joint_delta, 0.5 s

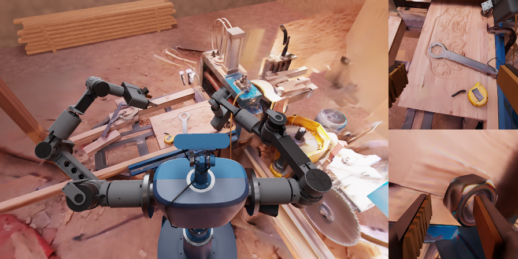R joints 3 112 -17 64 90 -10, 534 -183 37, 32 -34 -88, 66 -59 47, 29. L joints -32 41 -85 -127 69 21, 481 219 282, 36 -67 -65, -88 -48 0, 65. Camera -321 27 992, 65 -1 -76, -2 -100 0

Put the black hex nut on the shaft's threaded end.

R499491490496502500499 L499504501500502499501
